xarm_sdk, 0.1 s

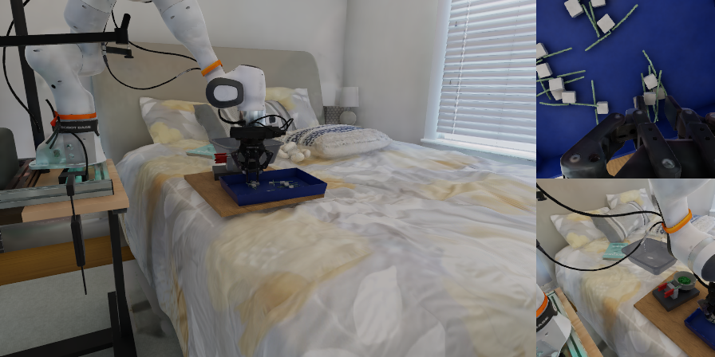R 514 -267 58, 0 -1 -100, -93 36 -1, 29. Camera 164 -1309 344, 35 90 -25, 93 -36 0
arm.set_servo_cartesian([514.5, -266.7, 57.7, -179.7, -0.2, -111.3])
arm.set_gripper_position(279)

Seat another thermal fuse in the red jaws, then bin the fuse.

arm.set_servo_cartesian([516.0, -268.1, 54.2, -179.1, -0.7, -111.1])
arm.set_gripper_position(271)
